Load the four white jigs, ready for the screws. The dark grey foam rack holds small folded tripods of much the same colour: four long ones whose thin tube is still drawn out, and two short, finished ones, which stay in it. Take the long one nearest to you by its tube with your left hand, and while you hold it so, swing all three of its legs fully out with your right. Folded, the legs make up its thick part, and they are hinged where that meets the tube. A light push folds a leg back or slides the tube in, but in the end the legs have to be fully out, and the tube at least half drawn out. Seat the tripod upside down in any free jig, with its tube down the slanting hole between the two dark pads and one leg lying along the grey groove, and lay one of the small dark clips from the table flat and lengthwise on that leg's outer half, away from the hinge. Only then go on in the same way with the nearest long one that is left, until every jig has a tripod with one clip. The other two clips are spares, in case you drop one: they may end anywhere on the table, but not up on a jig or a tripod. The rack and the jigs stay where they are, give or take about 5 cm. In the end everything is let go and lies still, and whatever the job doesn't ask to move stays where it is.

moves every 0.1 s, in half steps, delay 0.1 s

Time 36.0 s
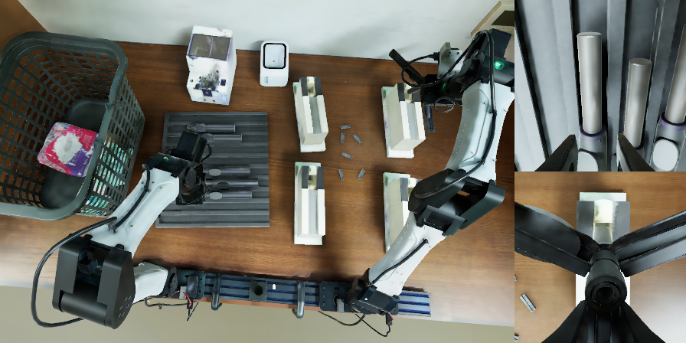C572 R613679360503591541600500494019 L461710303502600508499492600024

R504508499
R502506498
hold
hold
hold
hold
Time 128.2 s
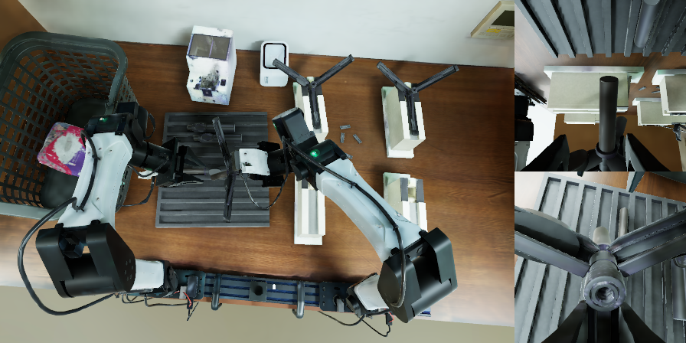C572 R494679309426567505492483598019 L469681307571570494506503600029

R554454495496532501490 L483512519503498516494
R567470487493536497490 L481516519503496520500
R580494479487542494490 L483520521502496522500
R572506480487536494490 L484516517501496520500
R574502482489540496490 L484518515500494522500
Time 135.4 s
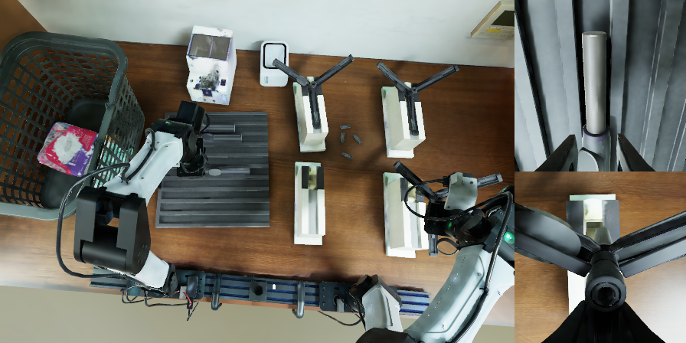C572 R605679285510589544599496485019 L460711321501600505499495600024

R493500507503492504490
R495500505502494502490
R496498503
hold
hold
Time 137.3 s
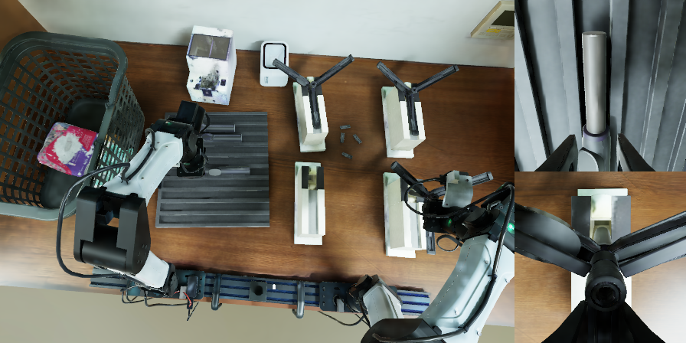C572 R605684287503591541599502488019 L460711321501600505499495600024

R497516507
R497518507
R497518507
R497514505
R496508503
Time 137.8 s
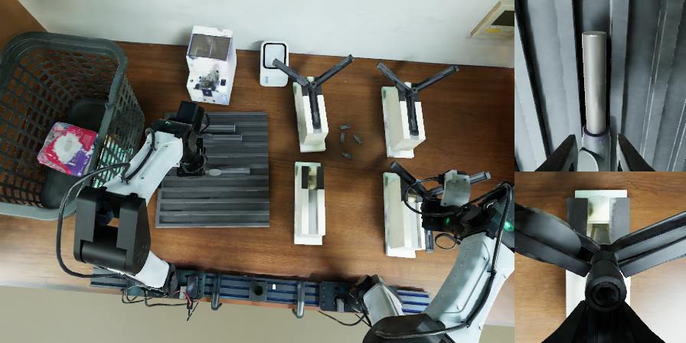C572 R605686288503591542599502489019 L460711321501600505499495600024

R496504501
R496504501
R496504503
R496504501
R498504500
hold
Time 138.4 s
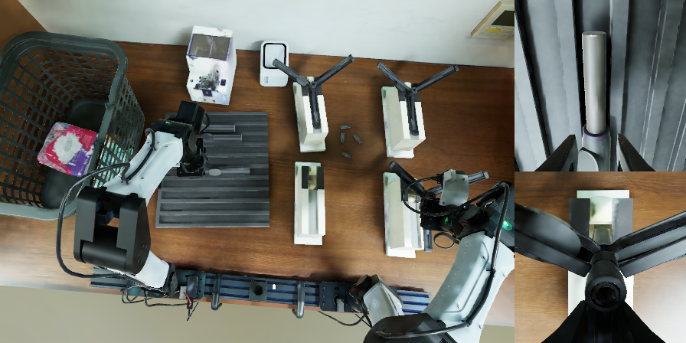C572 R605687288502591541599503489019 L460711321501600505499495600024

hold
hold
hold
hold
hold
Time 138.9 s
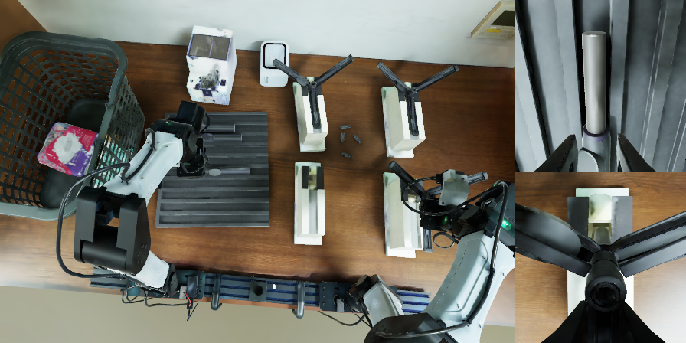C572 R605687288503591541599502488019 L460711321501600505499495600024

hold
R498506502
R499512504
R499516506
R499516506
R499516506
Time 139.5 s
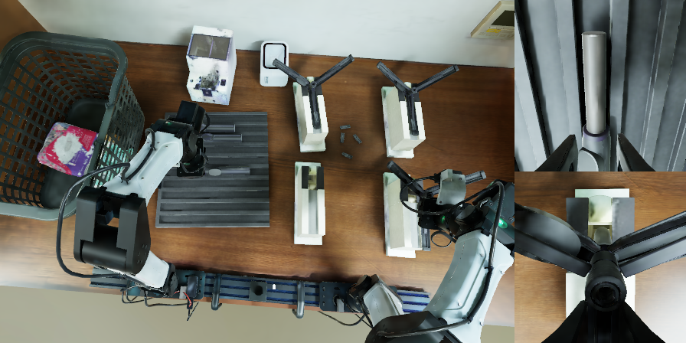C572 R605689289503591541599502488019 L460711321501600505499495600024

R499516504
R499516504500502500490
R499516504
R499516506
R499516506
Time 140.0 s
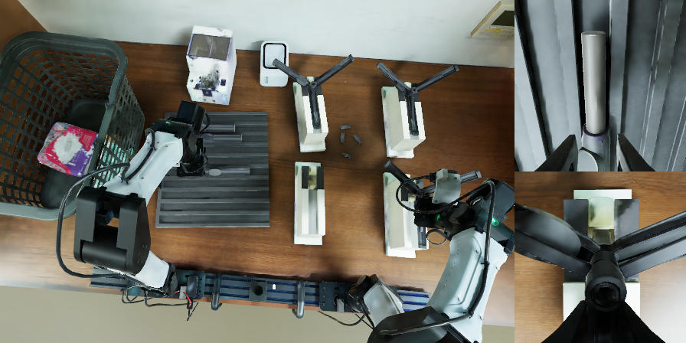C572 R605693291504591541599501488019 L460711321501600506499494600024

R499516506
R499516504500502498490
R499516504
R499516504
R500510502
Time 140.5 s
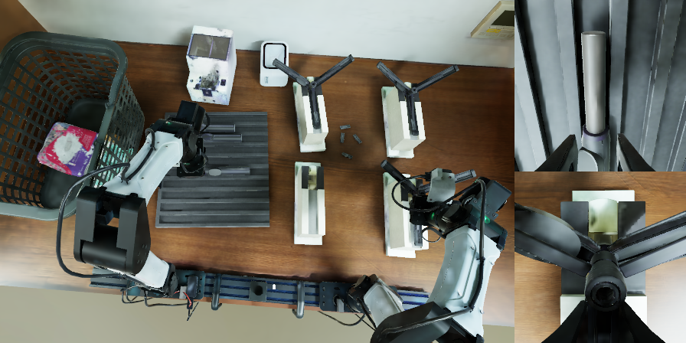C572 R604696292504591541599501488019 L460711321501600506499494600024

R500512502
R501512504
R500510502
R498510500
R498510498
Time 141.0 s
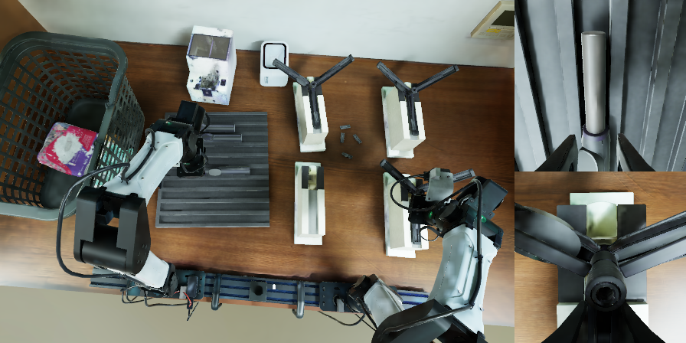C572 R605697293505591542599500488019 L460711321501600506499494600024

R498510498
R498510498
R498510498
R498510498
R498510498
R498510498
R498510498
R498510498
R498510498
R498510498
R498510498
R498510498498500500514
R498510498498500500514
R498510498498500500512
R495510495
R495510495
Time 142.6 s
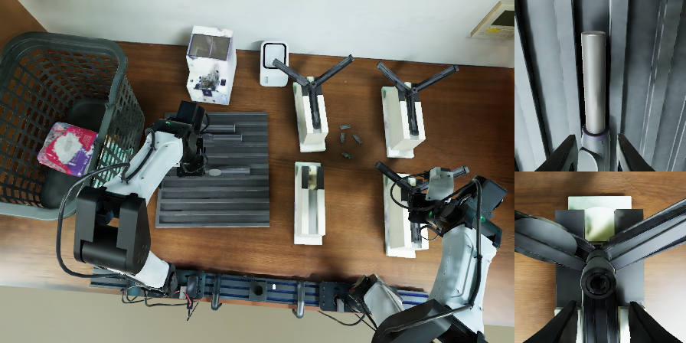C572 R605697293506590543599499487031 L460711321501600506499494600024

R495510495
R495486495504500497500
R497462496511500490500
R497432496515508490500
R497408496515518490500
R498408512512532496507
R504408536510544496507
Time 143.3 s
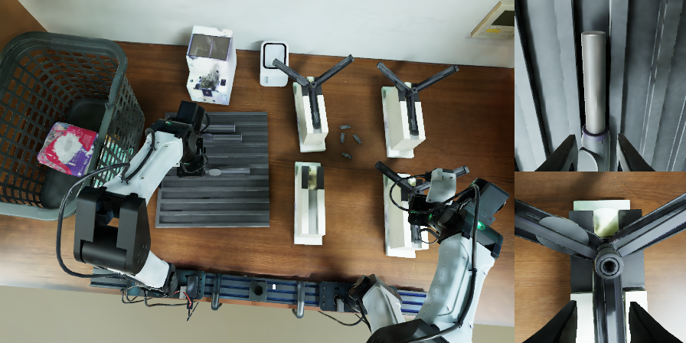C572 R603689293511588546598497482035 L460711321501600506499494600024

R499430555509554503500
R496450565505560505500
R497470571503564508500
R500474577503566508500
R507474556505554503500
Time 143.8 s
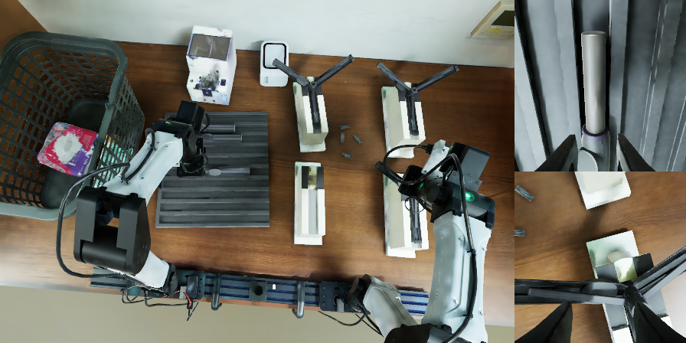C572 R597683307519589541590501457038 L460711321501600506499494600024

R503474556507554503500
R494472562507554503500
R497474553506544501500
R490476550506548501500
R482476554507552503500
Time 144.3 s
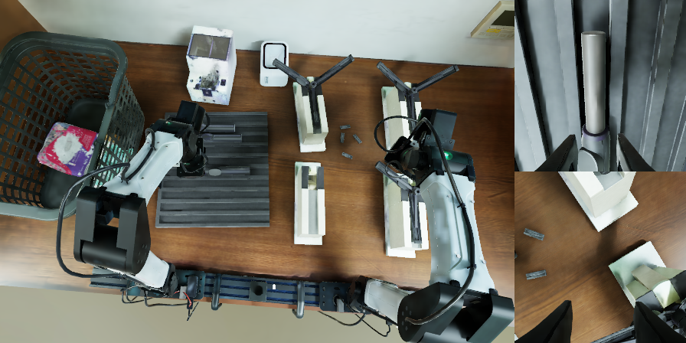C572 R593683318526590534576503435038 L460711321501600506499494600024

R486474549508542501500
R479476548508546501500
R472476549508550501500
R475474549510540500500
R471482545511546502500
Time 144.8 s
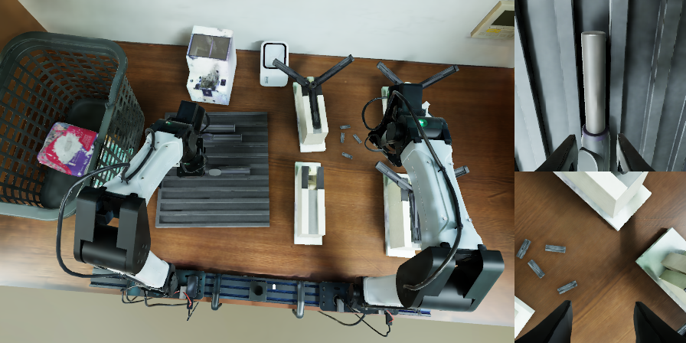C572 R584683329530591528559505420038 L460711321501600506499494600024

R467482544509552503500
R474482541508540501500
R476496538510544500500
R477504534509550503500
R476520536509556503500
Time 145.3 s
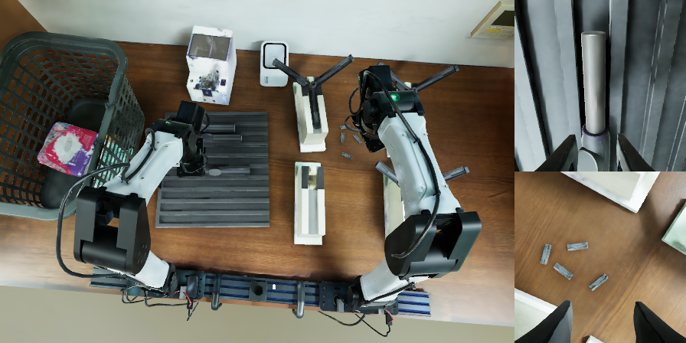C572 R576684335533593519537506407038 L460711321501600506499494600024

R477536532509558505500
R491552522509560505500
R500560514507560505500
R506538509507544503500
R506544509507540503500
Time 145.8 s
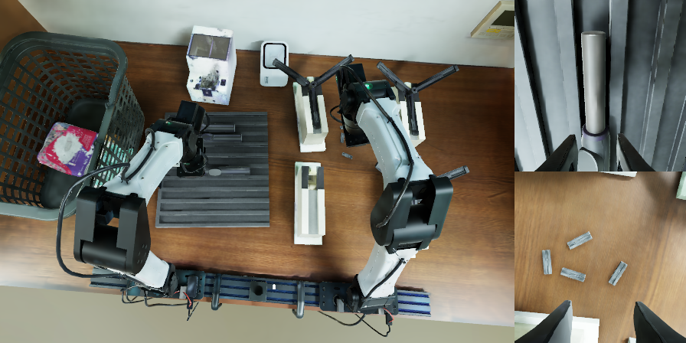C572 R572697338534594508505507400038 L460711321501600506499494600024

R506550509507538503500
R507556503503536504500
R507562493496530503500
R509552490496524503500
R511544492496520503500
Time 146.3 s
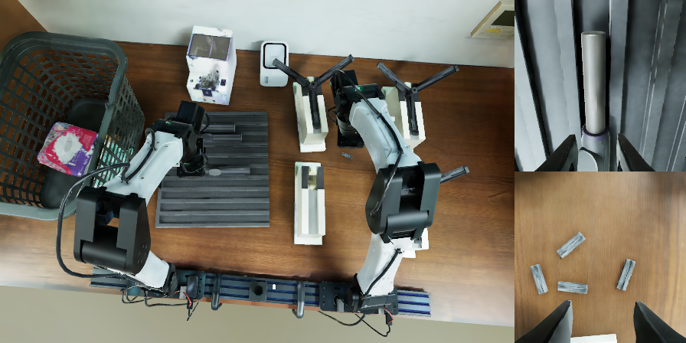C572 R571707339533594505486510401038 L460711321501600506499494600024

R511538492496518503500
R509528494496512501500
R509526494494508499500
R511524494494506499500
R511524494494506499500
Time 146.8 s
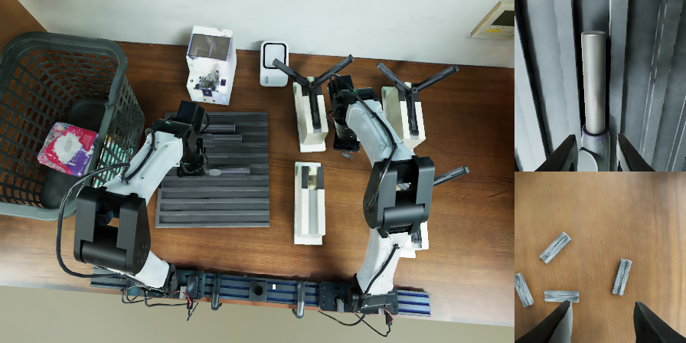C572 R571712338532595501480507402038 L460711321501600506499494600024

R511522494494506499500
R512522496494504499500
R512522496496504499500
R512516498
R512510496
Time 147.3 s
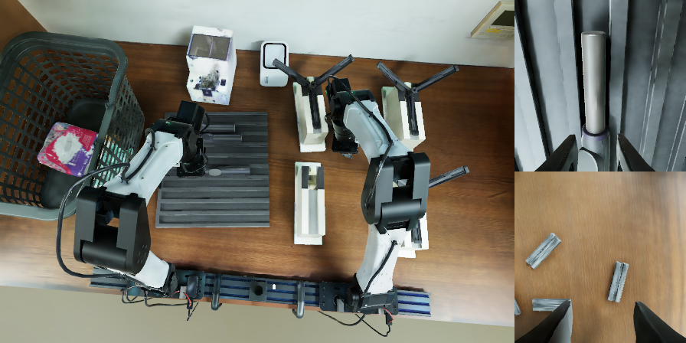C572 R571715338532595499479506402038 L460711321501600506499494600024

R512508496
R512508496
R512508496
R512508496
R512506496
R510504496
R508500499
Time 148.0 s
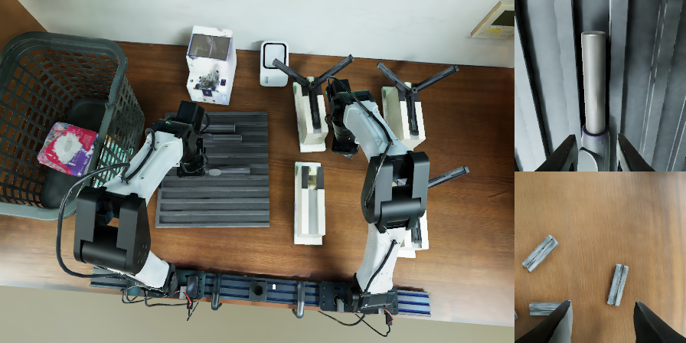C572 R571716337532595498478505403038 L460711321501600506499494600024

R504500497
hold
hold
R505518493494500499500
R508536485488500498500
R507542483488500498500
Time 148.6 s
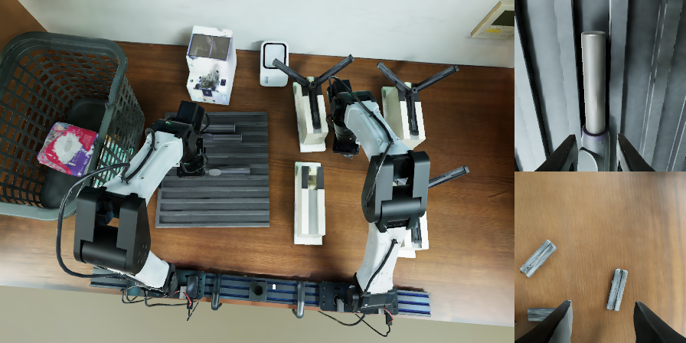C572 R572718336533594495478503403038 L460711321501600506499494600024

R506538485488500498500
R502530489492498499500
R503532491492498499500
R503522493494498499500
R503522493494500499500
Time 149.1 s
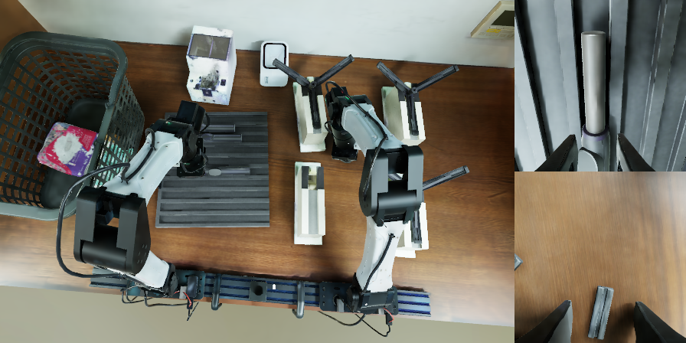C572 R573723334533594490477497403038 L460711321501600506499494600024

R503522495494500499462
R503522495494498499462
R501522494494498501486
R499520494494498501492
R501520492494500501492
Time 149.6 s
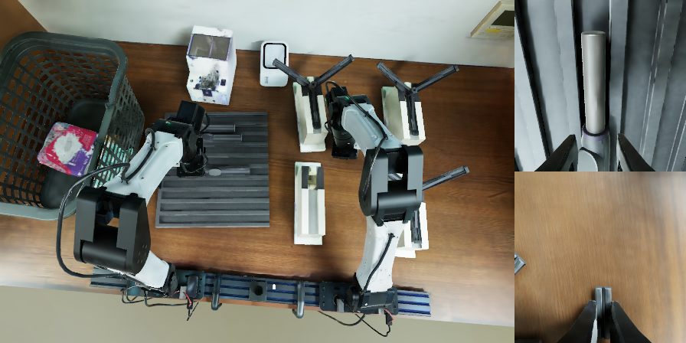C572 R573723334534594490477498403008 L460711321501600506499494600024

R499520492494500501492
R498486502502498502492
R498452514512498502492
R499418516512484500492
R497384519512470500492
R498352523514456498492
R497334533515448495492
R500332535517444493492
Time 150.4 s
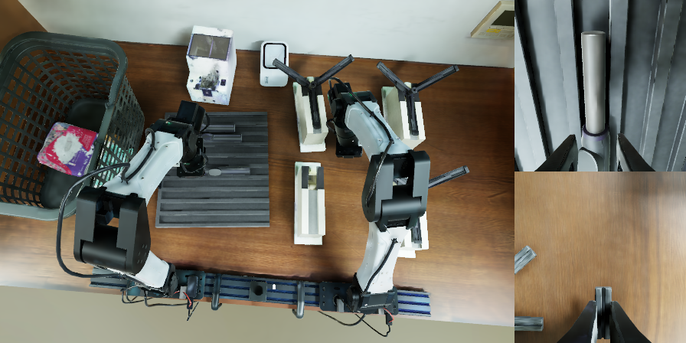C572 R573712334534594493491496400008 L460711321501600506499494600024

R501336530515442493492
R508350515513440492492
R515360504513438492492
R528378485511438490492
R539396467508438489492
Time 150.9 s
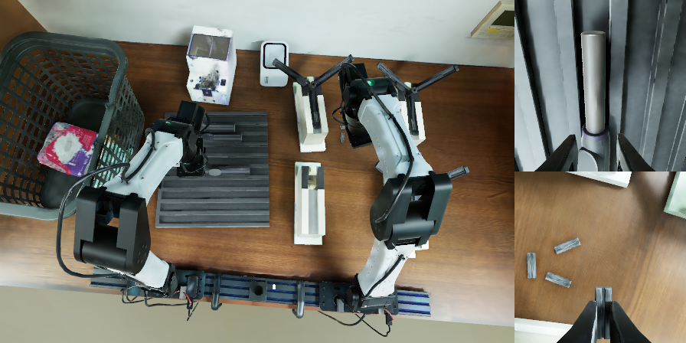C572 R575691335535593508525499403008 L460711321501600506499494600024

R554424449504442489492
R561442441504444489492
R545452452502454489492
R539458451503454491492
R538464449505450493492
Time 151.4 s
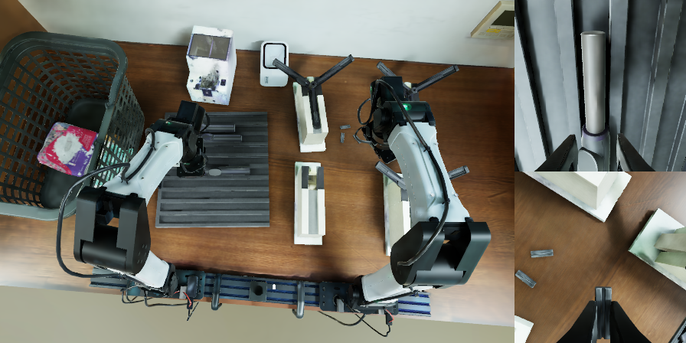C572 R586685325536592517550496414008 L460711321501600506499494600024

R534466450503456495492
R532462446505454495492
R529464445505450495492
R522468448505456495492
R520466448507452495492
